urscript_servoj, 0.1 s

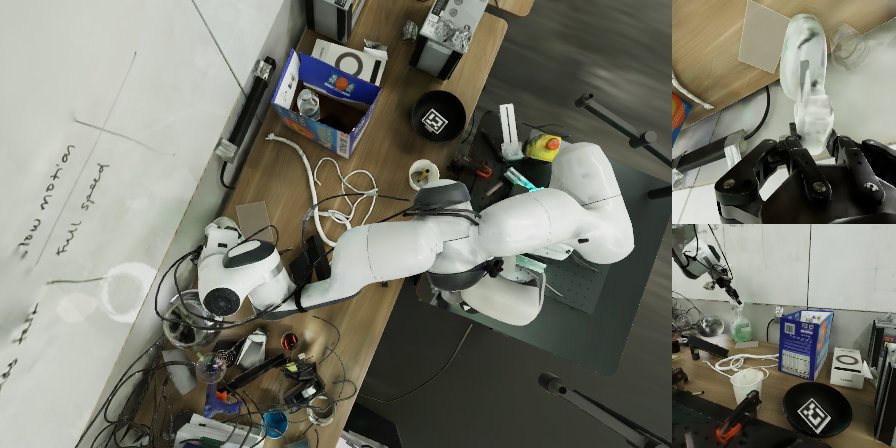R joints 40 67 -12 -46 -22 122 78, 759 396 244, 43 -27 -86, 52 85 -1, 34. Camera 441 323 1407, 3 -7 -100, -91 -41 0
servoj([0.6985, 1.1653, -0.2175, -0.7968, -0.3833, 2.1372, 1.3547])
rq_move(156)

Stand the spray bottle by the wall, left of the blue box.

servoj([0.6819, 1.2336, -0.2095, -0.6874, -0.3624, 2.0917, 1.3489])
rq_move(255)
